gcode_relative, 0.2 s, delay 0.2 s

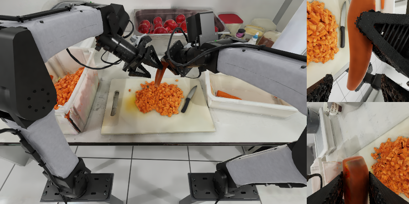R 377 -55 207, 64 47 -61, -27 -60 -75, 33. L 321 -9 213, -7 -78 -63, -23 -60 77, 67. Camera -82 -2 562, 61 -1 -79, -1 -100 1

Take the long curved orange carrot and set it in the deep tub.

T1 G91 G1 X0.0 Y0.0 Z0.0 A0.0 B0.0 C0.0 S0.0
T2 G91 G1 X-3.0 Y-7.7 Z-5.8 A0.0 B-0.4 C0.1 S67.6
